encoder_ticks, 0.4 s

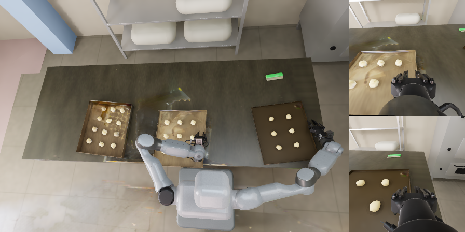R joints 37 15 -112 34 102 1 -51, 569 -766 49, 81 11 -57, 14 -99 0, 30. L joints 139 62 -95 -125 -134 -15 -78, 466 30 81, 72 -3 -70, -4 -100 0, 29. Camera 5 -21 1725, 33 15 -93, 5 -99 -14
2466,2213,772,2436,3204,2057,1471,30,3627,2750,967,625,518,1875,1160,29

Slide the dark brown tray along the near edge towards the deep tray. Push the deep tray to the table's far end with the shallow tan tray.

2466,2213,772,2436,3204,2057,1471,30,3631,2826,1017,656,517,1819,1183,30
